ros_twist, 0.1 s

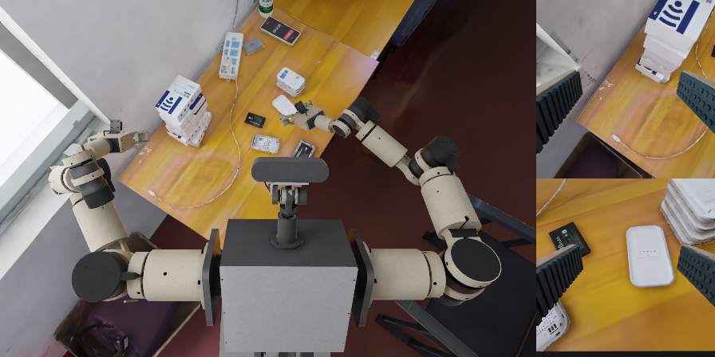R 602 -39 83, 58 46 -68, 59 -80 -4, 75. L 410 447 291, 57 1 -82, 2 -100 1, 76. Camera -20 50 1215, 30 -1 -95, 0 -100 1

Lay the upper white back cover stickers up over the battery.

right_twist: {linear: {x: 0.058, y: 0.024, z: -0.089}, angular: {x: 0.07, y: -0.04, z: 0.16}}
right_gripper: {position: 0.076}
left_twist: {linear: {x: 0.000, y: 0.000, z: 0.000}, angular: {x: 0.00, y: 0.00, z: 0.00}}
left_gripper: {position: 0.076}
